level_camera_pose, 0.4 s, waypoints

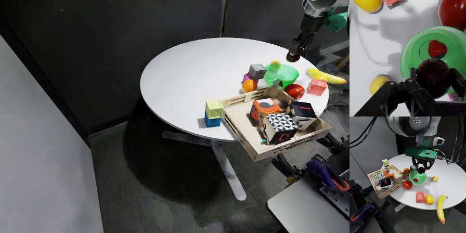R 501 387 714, -4 100 6, -82 0 -58, 50. Camera 546, -6 71 70, 100 8 0
R625597429496600506418500442050

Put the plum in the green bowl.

R615616434500600500414500449011
